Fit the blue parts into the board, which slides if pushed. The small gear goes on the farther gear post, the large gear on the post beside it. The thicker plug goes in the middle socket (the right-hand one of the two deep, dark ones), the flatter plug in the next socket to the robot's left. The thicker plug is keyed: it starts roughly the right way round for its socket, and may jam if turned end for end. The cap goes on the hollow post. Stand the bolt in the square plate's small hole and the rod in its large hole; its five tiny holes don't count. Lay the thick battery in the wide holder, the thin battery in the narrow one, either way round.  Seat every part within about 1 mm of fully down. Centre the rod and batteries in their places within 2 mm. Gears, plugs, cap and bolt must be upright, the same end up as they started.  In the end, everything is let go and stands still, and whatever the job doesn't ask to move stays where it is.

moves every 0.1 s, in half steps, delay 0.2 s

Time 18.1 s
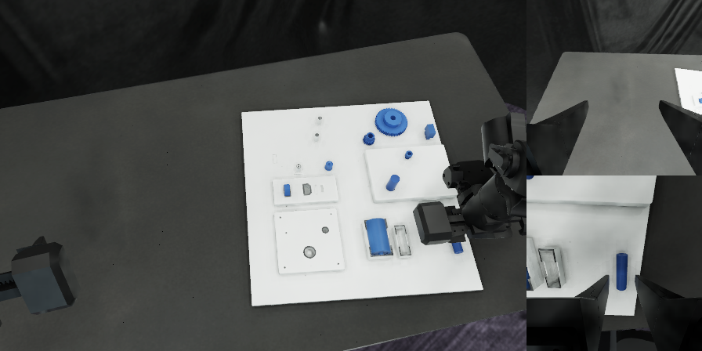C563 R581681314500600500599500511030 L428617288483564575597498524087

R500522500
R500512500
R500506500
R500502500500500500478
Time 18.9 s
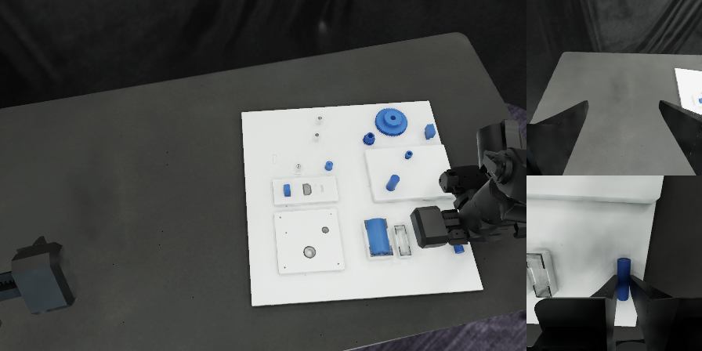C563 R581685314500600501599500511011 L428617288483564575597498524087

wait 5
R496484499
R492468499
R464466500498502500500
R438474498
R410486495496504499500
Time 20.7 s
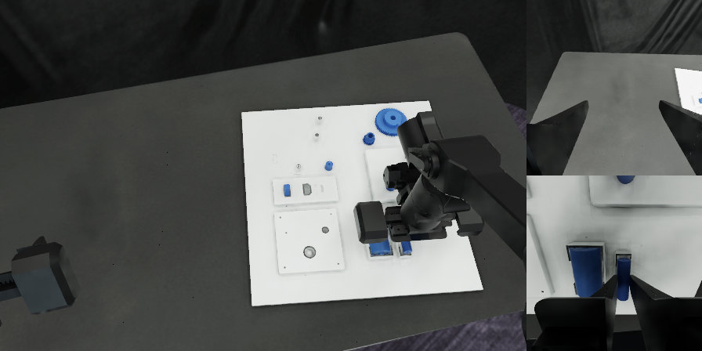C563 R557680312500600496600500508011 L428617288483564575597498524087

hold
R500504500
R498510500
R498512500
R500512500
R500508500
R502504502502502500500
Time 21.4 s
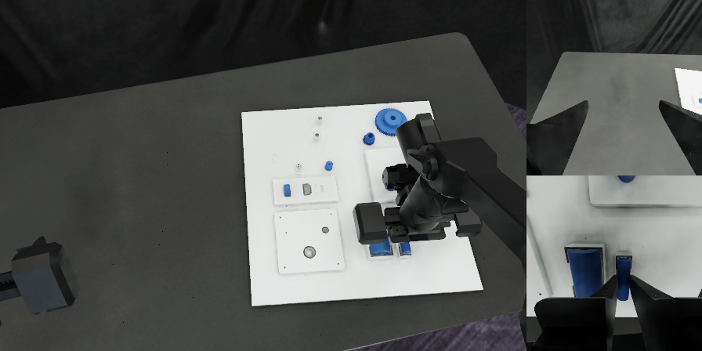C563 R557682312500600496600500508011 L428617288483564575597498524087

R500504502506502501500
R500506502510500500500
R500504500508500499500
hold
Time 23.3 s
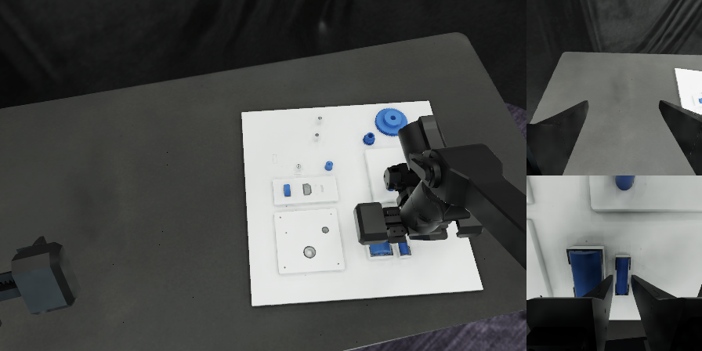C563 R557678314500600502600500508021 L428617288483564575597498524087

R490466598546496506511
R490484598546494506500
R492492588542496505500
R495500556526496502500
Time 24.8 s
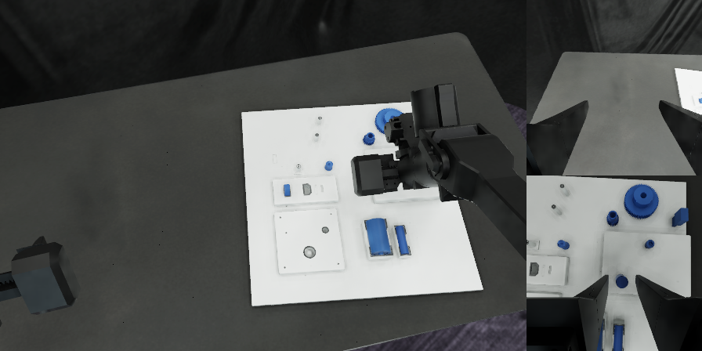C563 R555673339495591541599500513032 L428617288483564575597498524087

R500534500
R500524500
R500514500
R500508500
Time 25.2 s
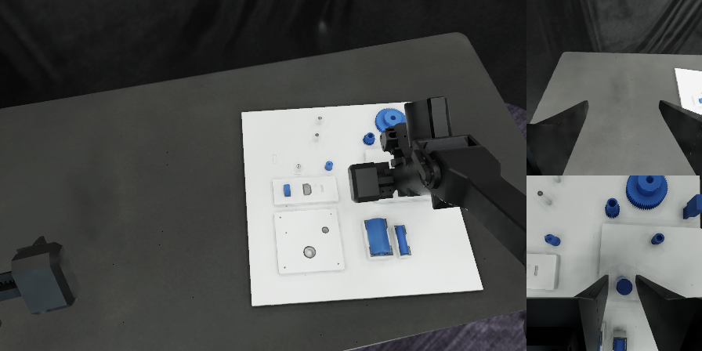C563 R555679339495591541599500513032 L428617288483564575597498524087

R498504500500500500477
R500502498500500500477
R500502498500500500490
hold
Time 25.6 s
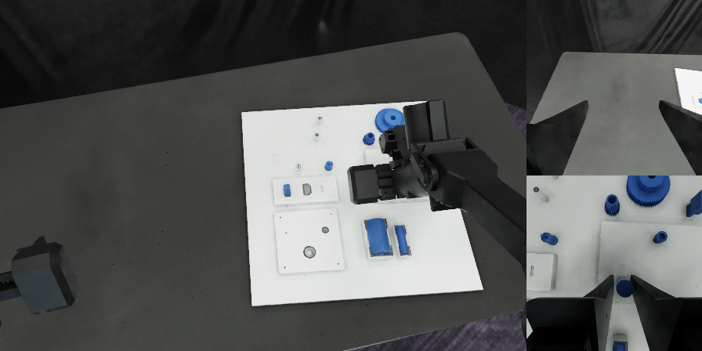C563 R555680339494591541599500513012 L428617288483564575597498524087

hold
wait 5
R500494502
R499484504
R499472504
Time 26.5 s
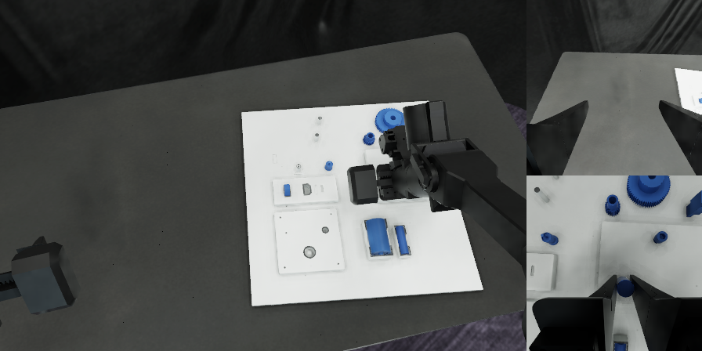C563 R555680339494591541599500513013 L428617288483564575597498524087

R500464502
R496460499
R494458499500498500500
R473468481496490499500
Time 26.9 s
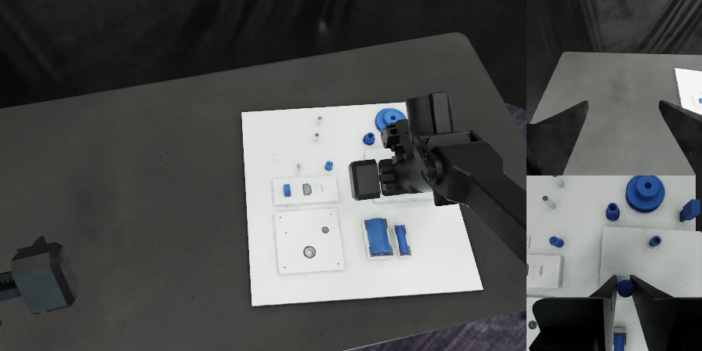C563 R555674339494591541599500513013 L428617288483564575597498524087

R451478464494482499500
R423490441492474497500
R405498425490468496500
R396500420489466494500
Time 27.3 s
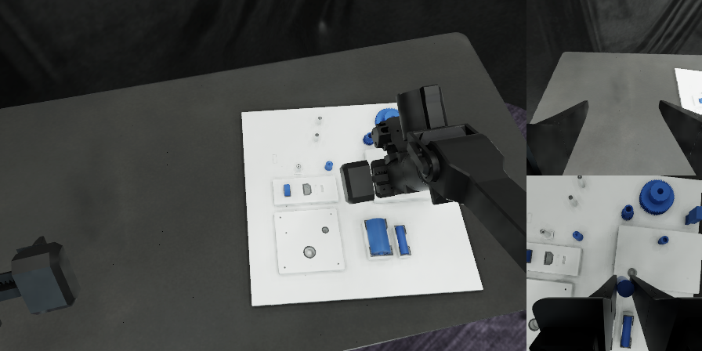C563 R546670333492593536597500523013 L428617288483564575597498524087

R396500420489466494500
R403516425490468496500
R408534428490470496500
R437536449492478497500
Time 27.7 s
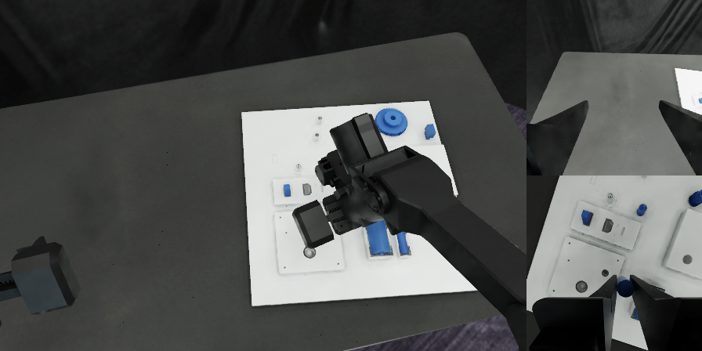C563 R526671316487596526589499546013 L428617288483564575597498524087

R459530469496486499500
R483514491
R492504497
hold
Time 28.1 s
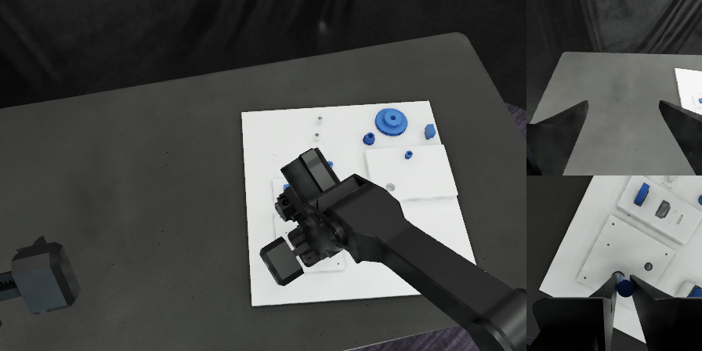C563 R516677309486597521583500555013 L428617288483564575597498524087

hold
hold
hold
R500498502
R500500502
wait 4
R500504500
R500508500498500498500
R498508500
R500506500
R500504500
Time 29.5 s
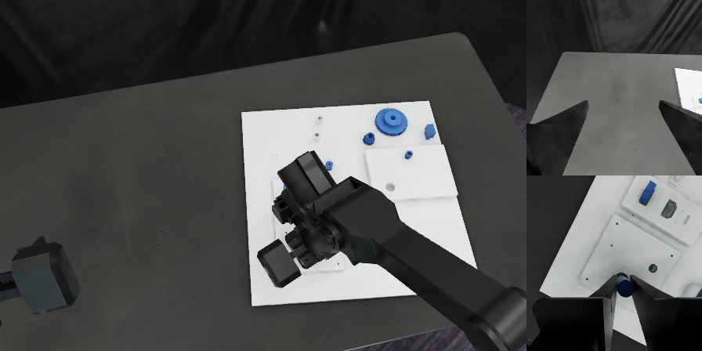C563 R516678309486597521583500555013 L428617288483564575597498524087

R500504502
R497502504
R497502504
R500502498509500506500
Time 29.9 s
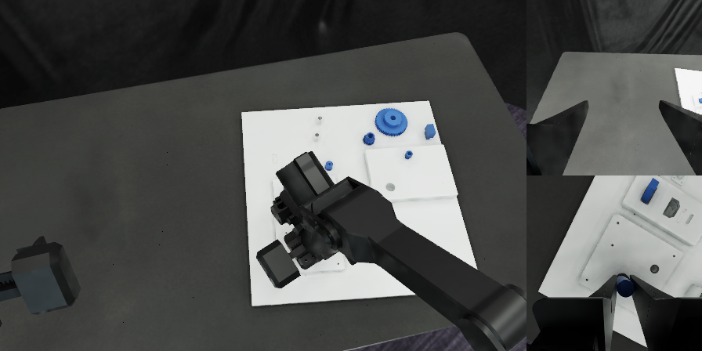C563 R516678309486597521583500555013 L428617288483564575597498524087

R503502496516500513500
R505506495520500513500
R505506497520502513500
R503510496513500508500
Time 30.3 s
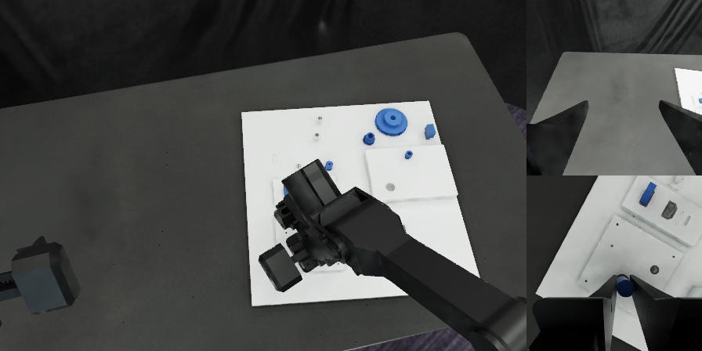C563 R516679309481594529583500555013 L428617288483564575597498524087

R503512496
R502506498
R502504498
hold
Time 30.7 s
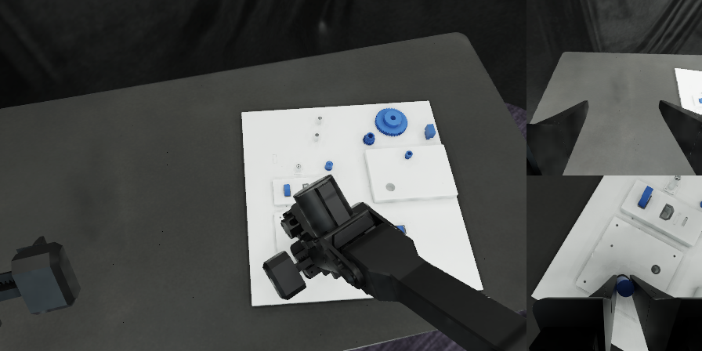C563 R517680309477591535583500555013 L428617288483564575597498524087

hold
R500504498
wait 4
R500500500500502500511
R500500500500502500511
R500484498500500500507
R500466500
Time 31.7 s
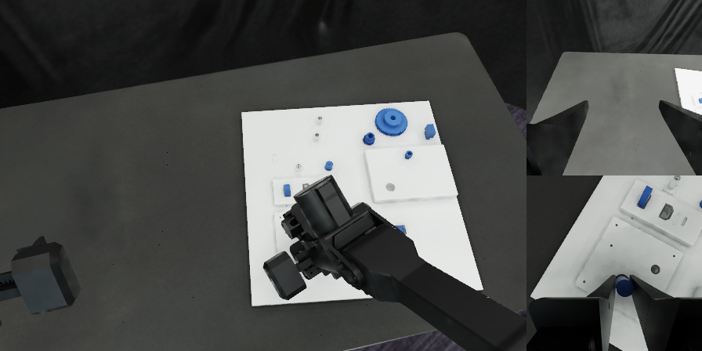C563 R517681308477591535584500555025 L428617288483564575597498524087

R500450502
R500442502
R510458514504504503500
R522480524508508503500
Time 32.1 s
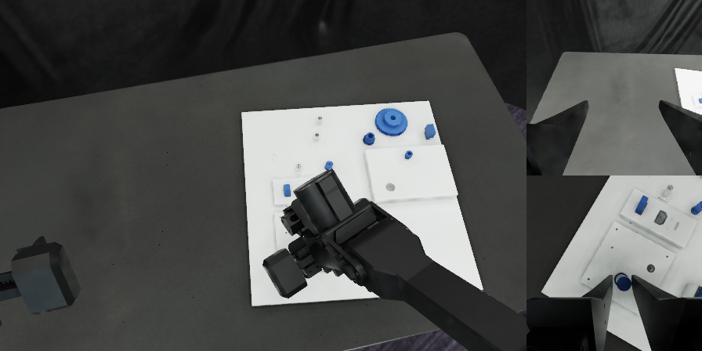C563 R517673308477591534584500555022 L428617288483564575597498524087

R549494549515516505500
R568494566521522508500
R584494581525526508506
R589492586527528509506
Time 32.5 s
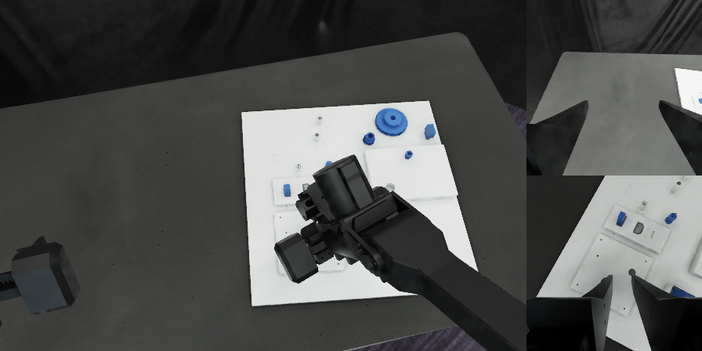C563 R525671317478587544588498547022 L428617288483564575597498524087

R591494588529530509500
R591494588529530511500
R591494588527530510500
R591494586527530509500
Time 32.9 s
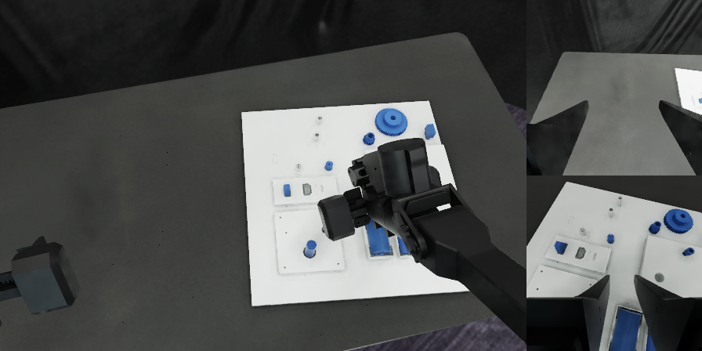C563 R543670334485575564596496528028 L428617288483564575597498524087

R584508581527528509500
R577520574525524508500
R554524552517518507500
R535522534512510504500
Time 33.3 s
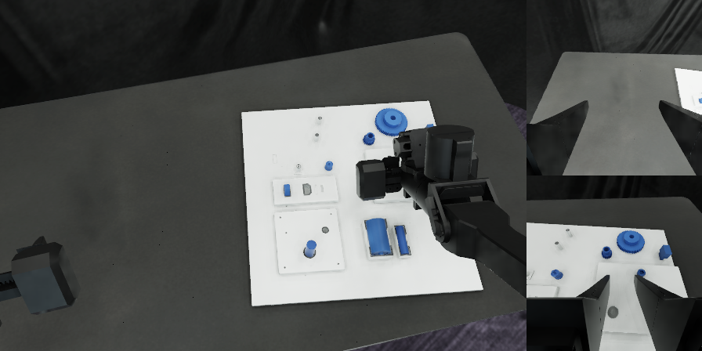C563 R562673351495561579600499507028 L428617288483564575597498524087

R514510516506504501500
R503500507
R498496502
hold
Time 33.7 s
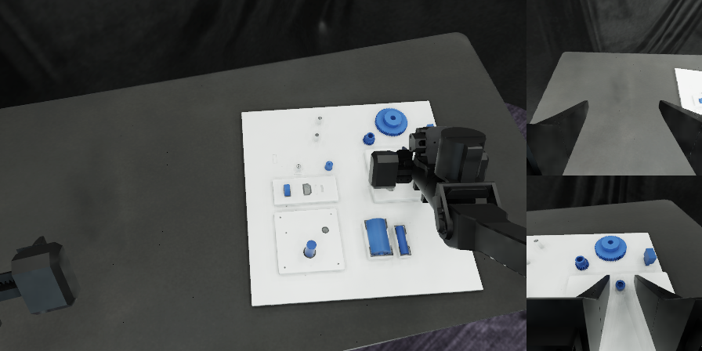C563 R565676354497559581600500504028 L428617288483564575597498524087

hold
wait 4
R502510502
R502522502
R502526502
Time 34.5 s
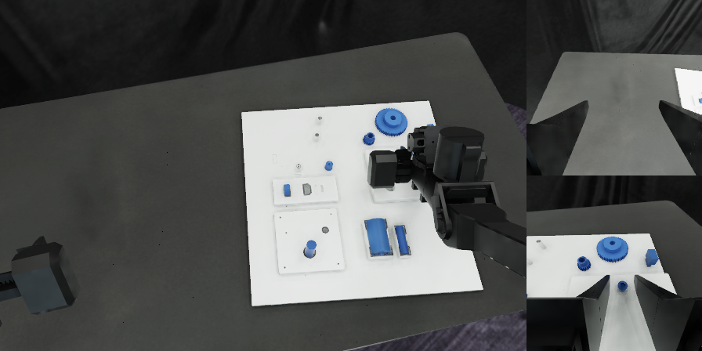C563 R565676354497558581600500504028 L428617288483564575597498524087

R500524500
R500516500
R498510498
R500504498500502502479
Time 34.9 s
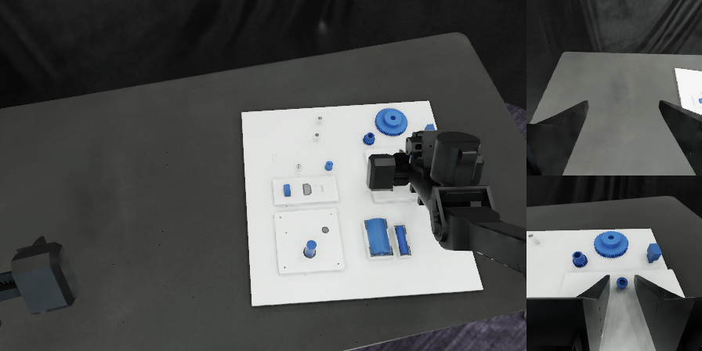C563 R565680355497558581600500504028 L428617288483564575597498524087

R500504498498502502479
R500502500498500500493
hold
hold
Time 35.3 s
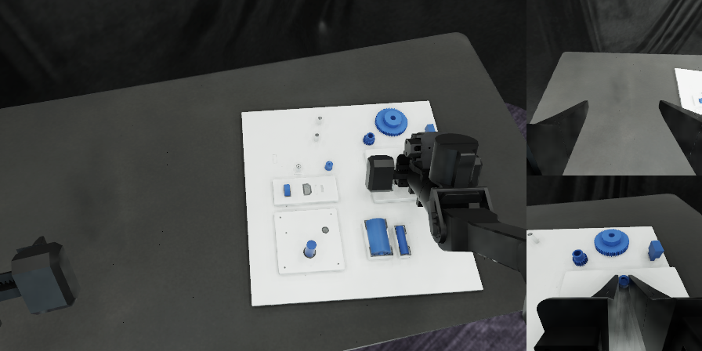C563 R565680355497559581600501503009 L428617288483564575597498524087

hold
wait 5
R500492502
R501484504
R500472502
